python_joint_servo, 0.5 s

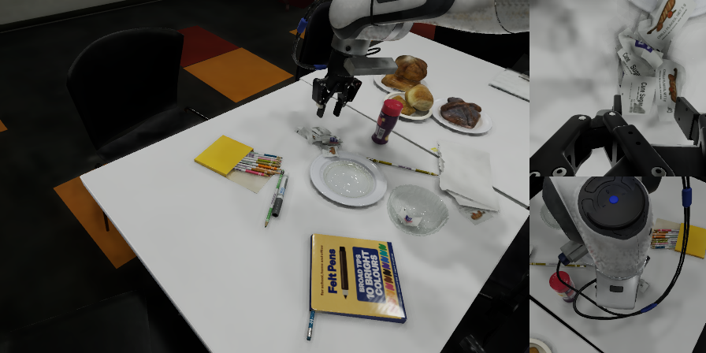R joints -9 68 -1 -49 10 112 -4, 761 -98 70, -6 16 -99, 20 97 14, 53. Camera 258 536 591, 54 -46 -70, -59 -80 8
arm.servo_j([-0.162, 1.178, -0.023, -0.856, 0.174, 1.951, -0.067])
arm.gripper.move(0.053)

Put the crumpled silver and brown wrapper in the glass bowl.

arm.servo_j([-0.158, 1.257, -0.028, -0.772, 0.172, 1.931, -0.032])
arm.gripper.move(0.054)
